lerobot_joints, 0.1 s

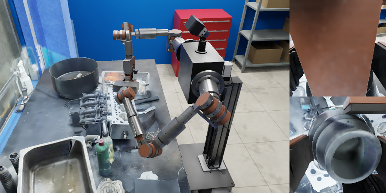R joints 1 80 31 -80 87 106 -83, 381 -49 301, 1 24 -97, 25 94 23, 58. L joints -132 -77 135 -105 -88 52 36, 384 -36 304, -24 -95 -18, -97 25 0, 62. Camera 426 1314 1107, -8 -82 -56, -99 10 0
{"right_j1.pos": 1.1, "right_j2.pos": 79.8, "right_j3.pos": 31.3, "right_j4.pos": -79.9, "right_j5.pos": 87.4, "right_j6.pos": 105.8, "right_j7.pos": -83.5, "right_grip.pos": 80, "left_j1.pos": -132.4, "left_j2.pos": -77.1, "left_j3.pos": 135.3, "left_j4.pos": -105.4, "left_j5.pos": -87.7, "left_j6.pos": 51.8, "left_j7.pos": 36.1, "left_grip.pos": 86}

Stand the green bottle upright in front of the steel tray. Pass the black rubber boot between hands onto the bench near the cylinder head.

{"right_j1.pos": 1.0, "right_j2.pos": 79.8, "right_j3.pos": 31.1, "right_j4.pos": -79.7, "right_j5.pos": 87.3, "right_j6.pos": 106.0, "right_j7.pos": -83.8, "right_grip.pos": 25, "left_j1.pos": -132.4, "left_j2.pos": -77.2, "left_j3.pos": 135.3, "left_j4.pos": -105.4, "left_j5.pos": -87.9, "left_j6.pos": 51.8, "left_j7.pos": 36.1, "left_grip.pos": 31}
